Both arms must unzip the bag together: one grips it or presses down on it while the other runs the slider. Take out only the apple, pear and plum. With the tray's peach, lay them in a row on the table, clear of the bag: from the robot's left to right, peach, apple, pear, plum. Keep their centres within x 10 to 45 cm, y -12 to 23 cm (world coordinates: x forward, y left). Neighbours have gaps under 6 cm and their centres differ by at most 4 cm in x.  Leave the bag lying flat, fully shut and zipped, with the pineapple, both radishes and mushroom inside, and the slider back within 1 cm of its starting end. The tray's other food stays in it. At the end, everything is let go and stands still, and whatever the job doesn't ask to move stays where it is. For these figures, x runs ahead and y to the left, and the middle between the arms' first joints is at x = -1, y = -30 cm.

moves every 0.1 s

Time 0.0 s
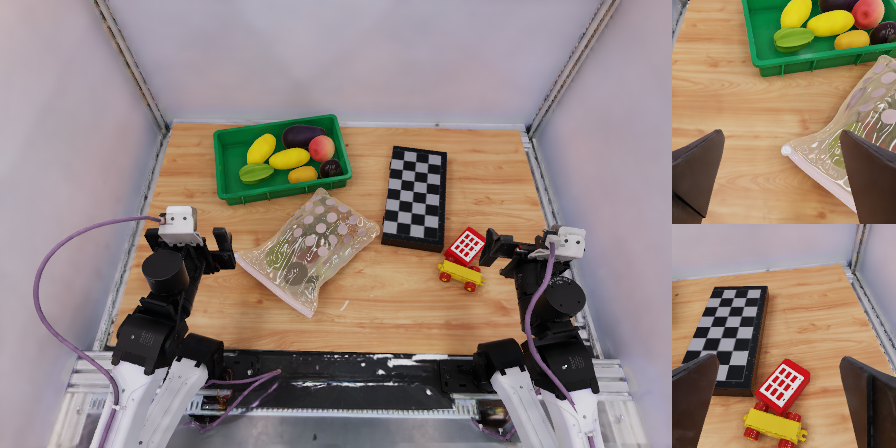C560 R587670347511501599599505489087 L434678350499525597600495502087

R488502509498496494500 L500512502495505502494
R476504518496491489500 L500525504489511505494
R477504518496492489500 L501525504489511505495
R478502520497493486493 L508533504486517506493
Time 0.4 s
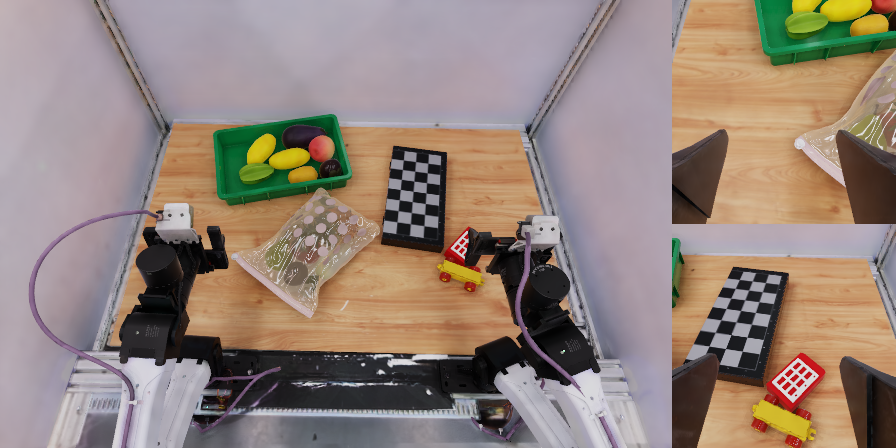C560 R578673352500509600600496501086 L430683352499532595600498502080

R481497520499494485493 L515535503485523506493
R472496521501492484491 L512537503484523507489
R465497522501491483500 L509537503484522507493
R468493519504493486500 L511531502487521506495
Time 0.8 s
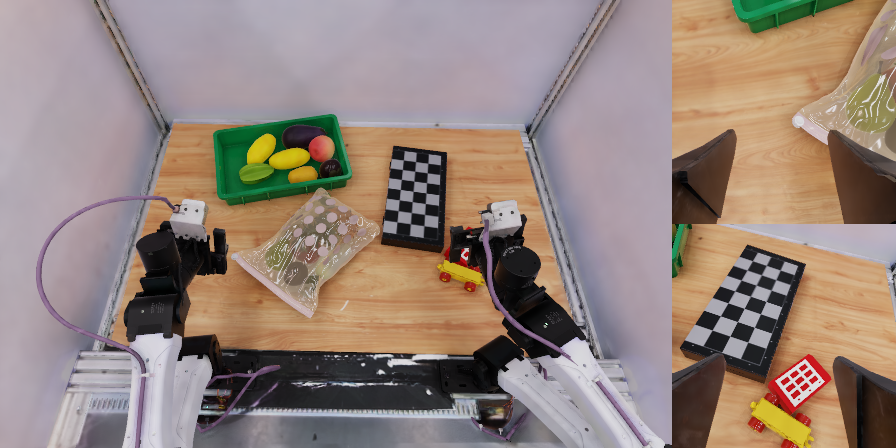C560 R568678358490517598597480514077 L432694354511548587599503486069

R469491516505493486500 L510530502488521506493
R469491514506494487500 L508530502488520506493
R474490511506494489500 L506527501490518505495
R469491508507493489494 L505528501489518505493
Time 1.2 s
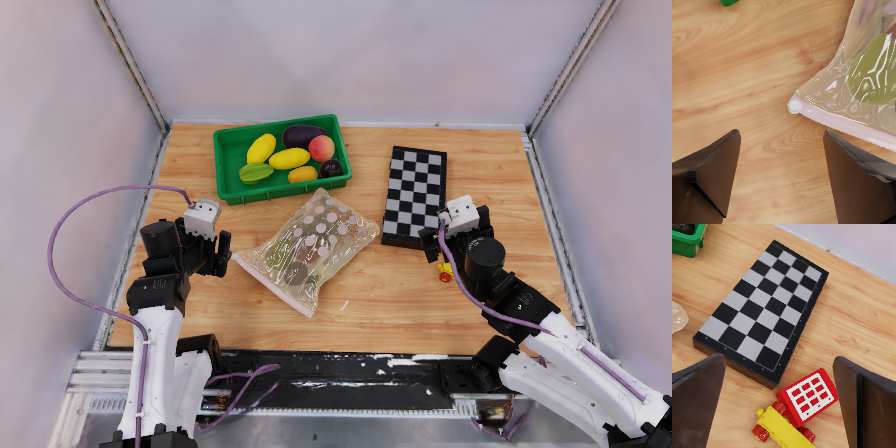C560 R556681361481521596591466525076 L432703355520561577595505470061

R469491506508493488494 L505528501489518505494
R471489505508494490495 L505524501490517504500
R467493503507493489500 L504525501489517504493
R468495502507494489500 L504523502490517504493
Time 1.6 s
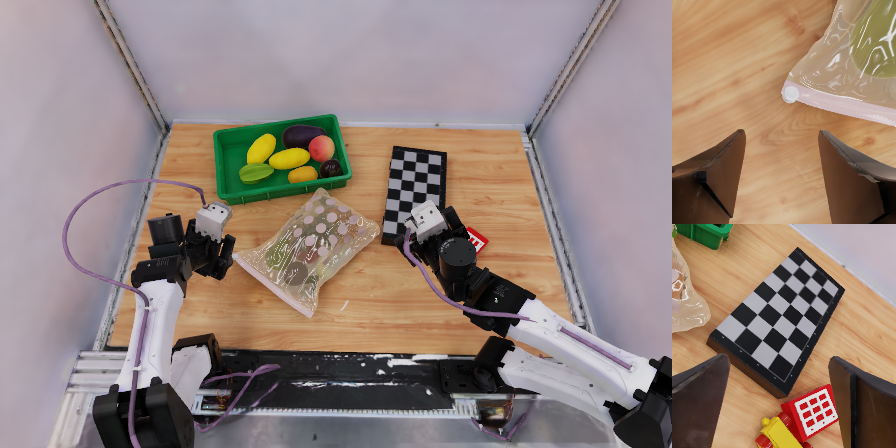C560 R545685362474524594581453534071 L433714356527573563590503457053

R470493500507494491500 L503519503492516504495
R467492497508493491494 L503517505492516504493
R467492495509493491494 L503515507493517504494
R468492495509494492495 L504512508494516504495
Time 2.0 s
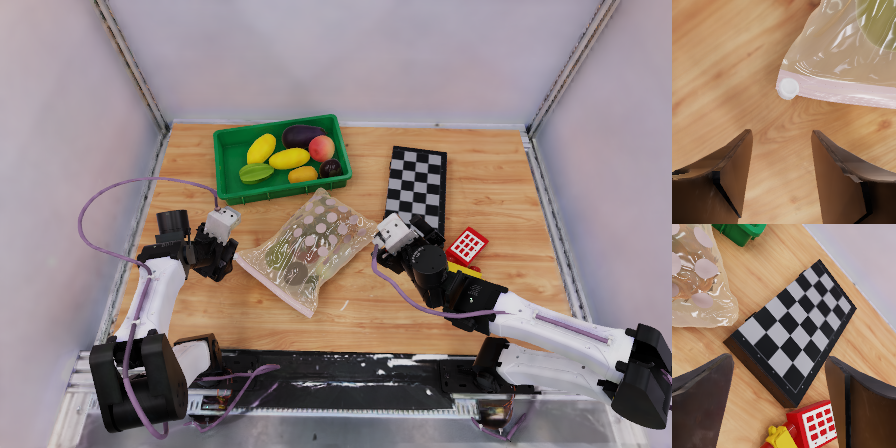C560 R533689359467526591569442542065 L432723356530582548584501446044

R467494492509493491500 L504505506497512502500
R468494491509493491500 L505496505501509501500
R470493490509494493500 L503490506503505500500
R468495487509493492494 L503489505503504499500
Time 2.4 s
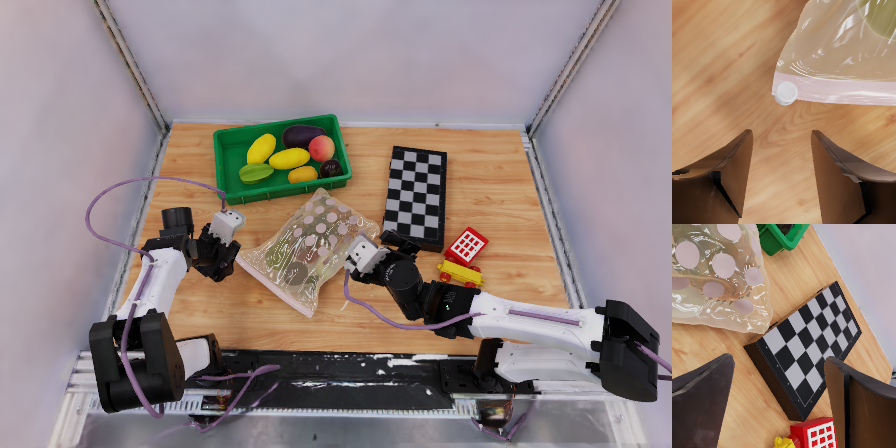C560 R522694355460528587555431547064 L432726356531584544581501441044

R468496486509493492494 L504490505503503499500
R470495486509494493500 L504490504502503499500
R470495483510493493500 L504491503502503498500
R470494481511493494500 L504494501
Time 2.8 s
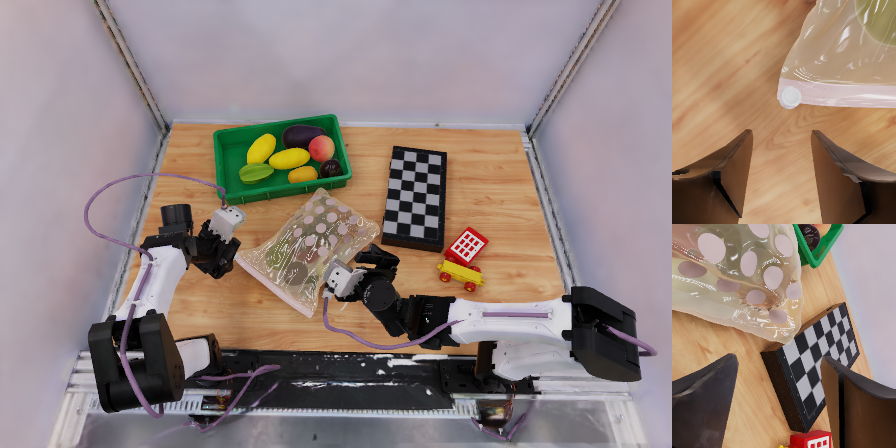C560 R513700348454530584539422549059 L433724357532583545580502439044

R471493481510494495500 L503498499
R472496478510494495494 L502500498
R474497477510494495494
R473496474510494496495
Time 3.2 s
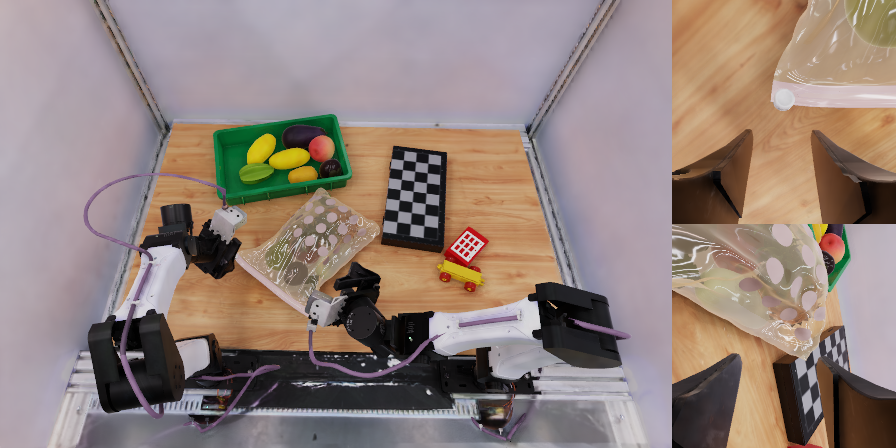C560 R504705339448531580523415548054 L434724357534583544579501438044

R474498472510493496500
R476499470511494496500
R479496474510495497500
R480497473511494496494
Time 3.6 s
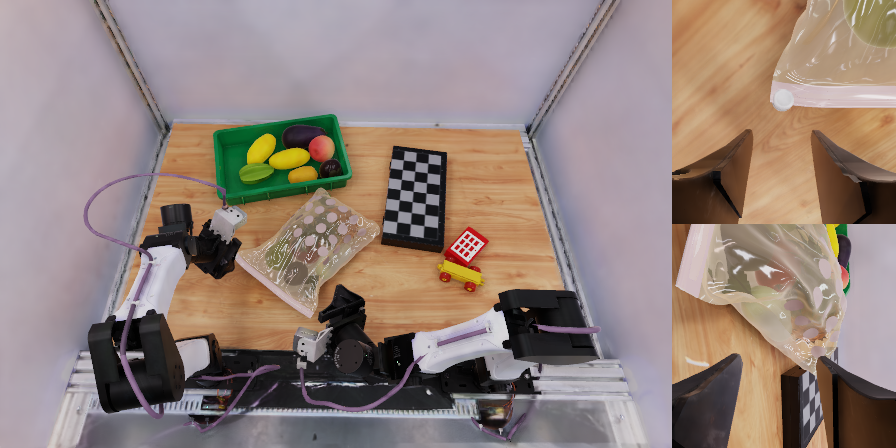C560 R497711329443531576508410543052 L434724357534583544578501438044

R482496475511494497494
R483495476511494497500
R485495478509495498500
R488493483508497500500
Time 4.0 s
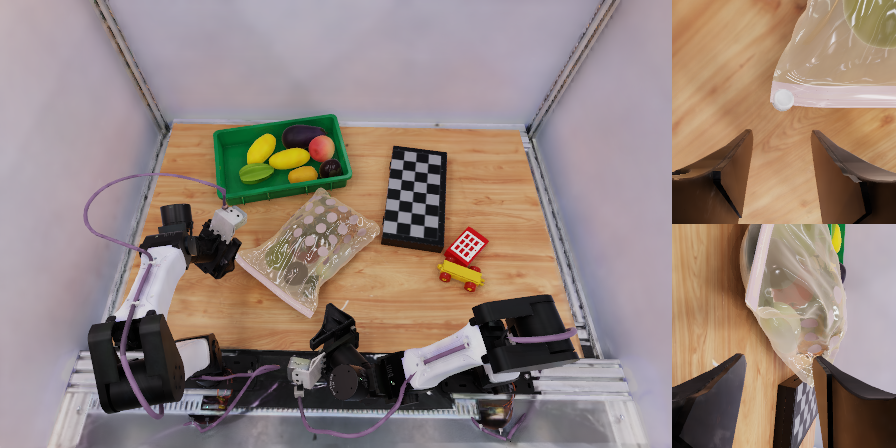C560 R493715320438530572496407535048 L434723357534583544578501438044

R489491486507499501500
R489490488506499502500
R490489491505500502500
R492488492504500503500
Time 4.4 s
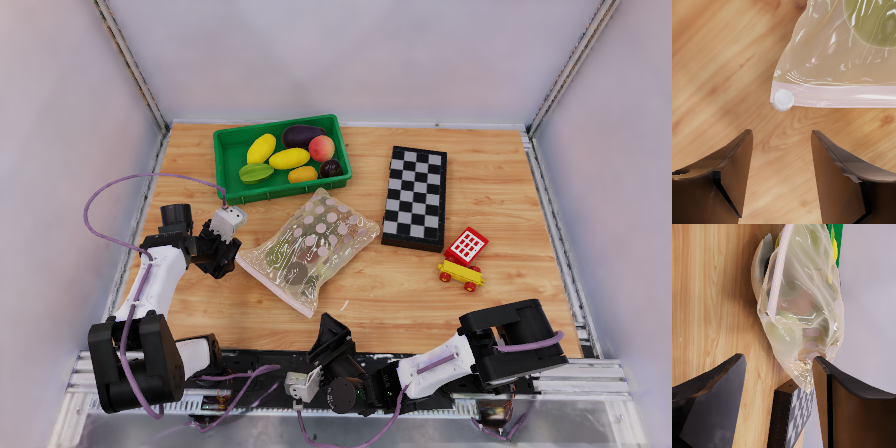C560 R491716316436529571491405531048 L434723357534583544578501438044

R493489493504501503500
R493490492504500503500
R492491492504500502500
R493489494503501503500
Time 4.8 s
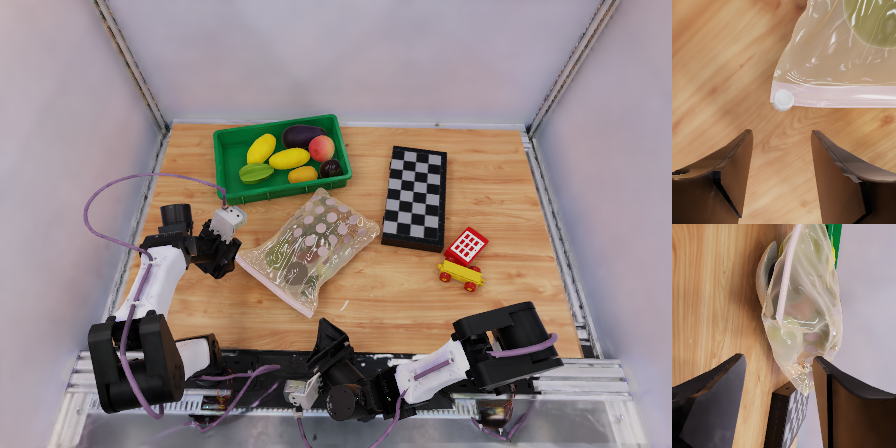C560 R490718314435529570488405528048 L434723357534583544578501438044

R494487497502502504500
R495487499502502505500
R496487500502503504500
R497488500501503504500
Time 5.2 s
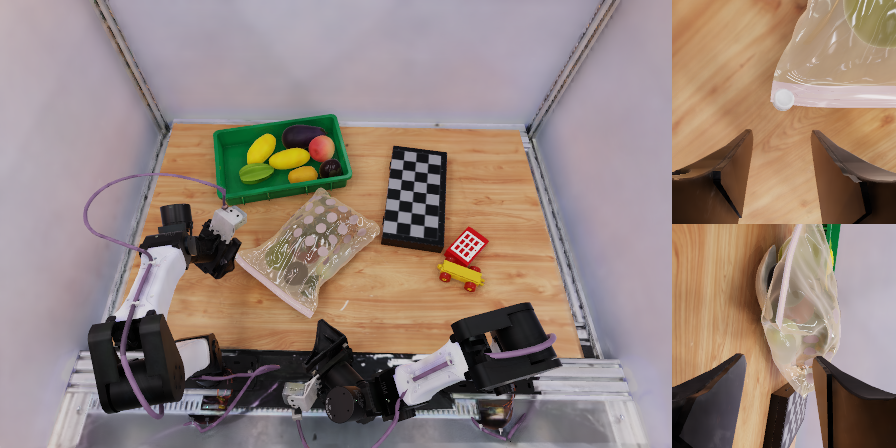C560 R489717313434528570489405528047 L434723357534583544579501438044

R497488500501503504500
R498490500501502503500
R499494500
R500496500
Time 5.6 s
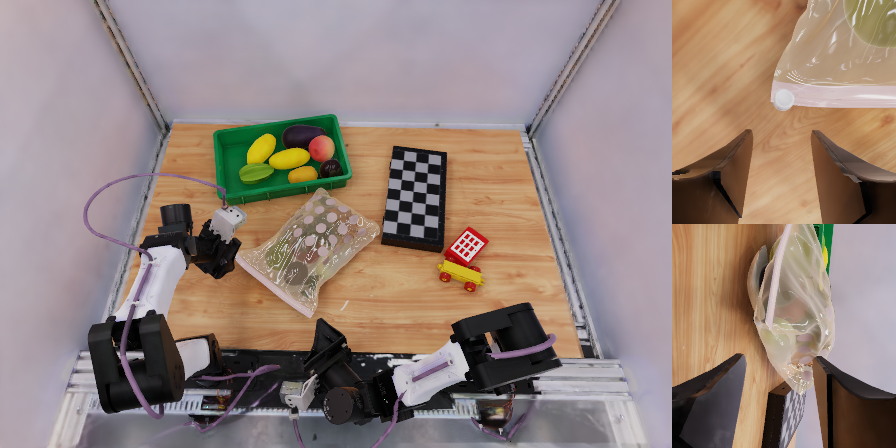C560 R489715313435526571491404527047 L434723357534583544579501438044

R499497500
R499497500
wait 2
R495509507502500503500 L501508500
R491517513504500504500 L502514501
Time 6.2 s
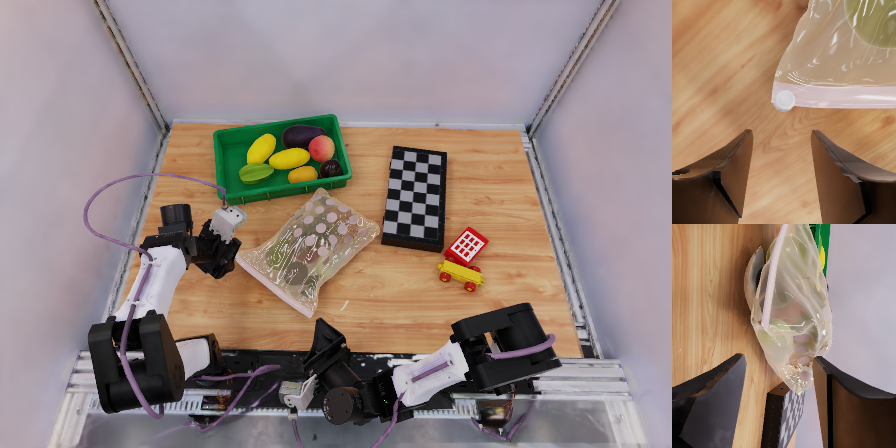C560 R488715313434524572493404526047 L434724357534583545579501438044

R490522516504500504500 L503517500
R491522519504500502492 L503516502499500501495
R492513518502499503492 L504514504499499501495
R490508515501497503494 L503513505
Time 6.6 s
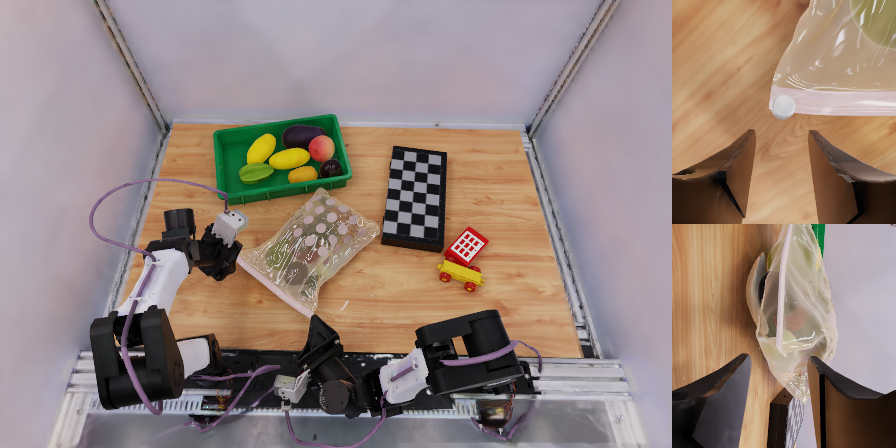C560 R485720318436519574496402522040 L434728358534582545578501438040

R492508511500497502500 L503511503
R491508508500496501493 L502508503498499501488
R491508507499496500493 L502506502498499501488
R490508507499496500495 L502505502498499501492
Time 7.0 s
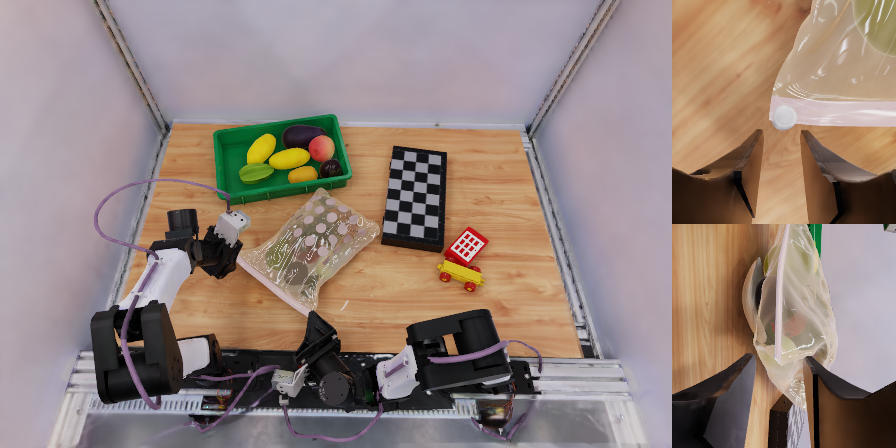C560 R484720321435518574497402521033 L435729359534582546578502438028

R489507508499497500500 L502505502
R489507508499497500500 L503504502
R490508507499497500500 L503505502
R492508505499497499500 L502504501
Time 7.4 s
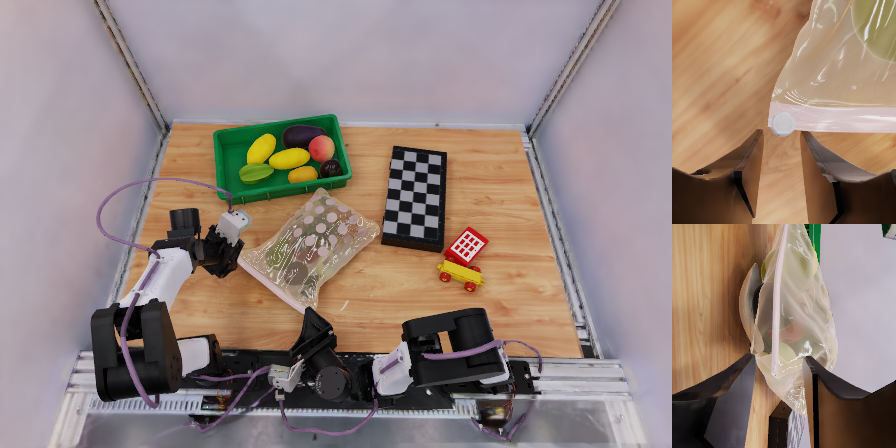C560 R482720323435517574498402521033 L435729359535582546578502438028

R494507503499497499500 L501504501
R495507502499497499500 L500503500
R496507501499497499500 L500503500
R496507501499497499500 L500503500
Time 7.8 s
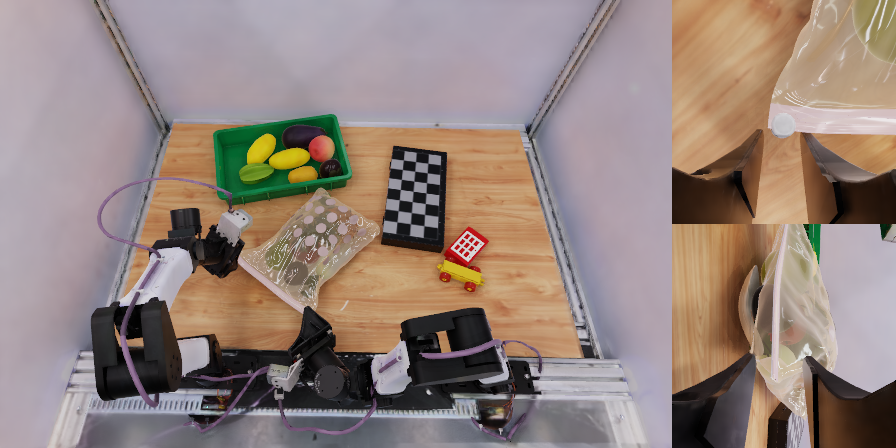C560 R481720323435517574498402521033 L435730359534582545579501438028

R496507501499497499500 L500503500
R497507501
R498504501
R499502500
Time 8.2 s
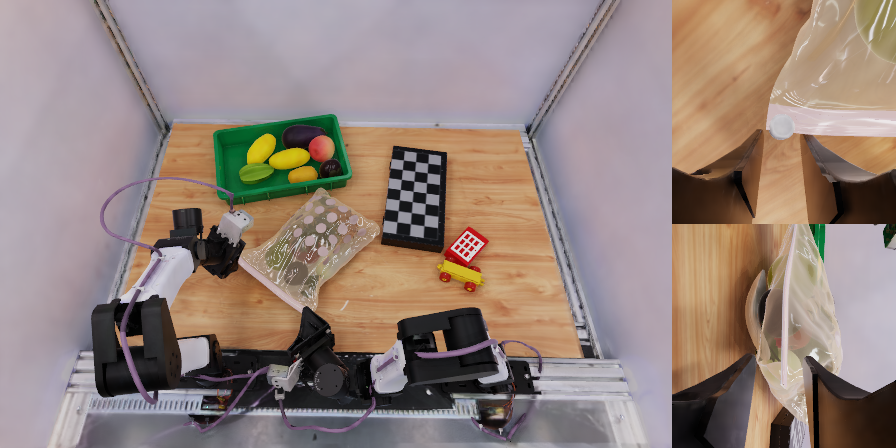C560 R480722323434518572496402521033 L435731359533583544579501439028

hold
hold
hold
hold
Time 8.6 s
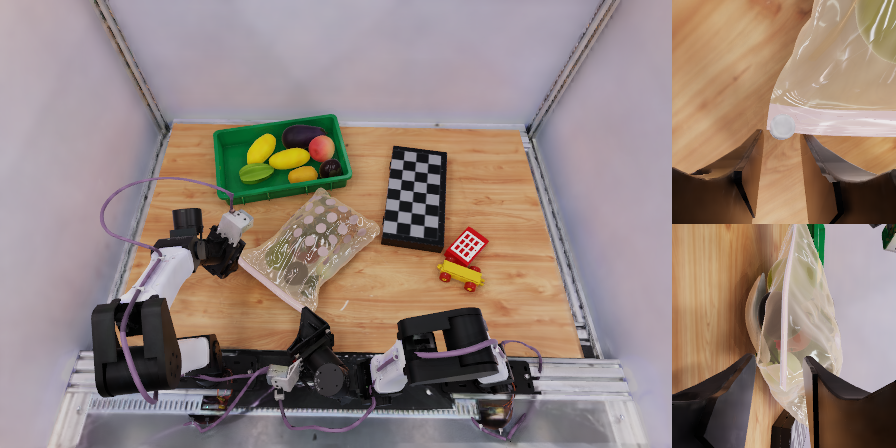C560 R480722323433518572497402522033 L435731359533583544579501439028

hold
hold
R502501501
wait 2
R502501501500500500467 L501499501500500500472
R502501500500500500467 L501499501500500500472
R502501500500500500480 L500499501501500500483
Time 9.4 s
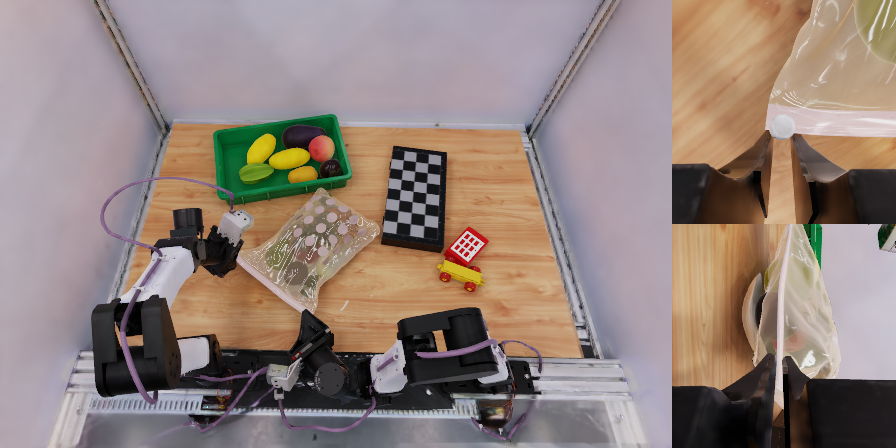C560 R480721323433517572498402521004 L436731359533583544579501439014

R502504500 L500499501501500500487
R502504500 L500499501501500500487
R502503500 L500499501501500500487
R501504500
R501503500
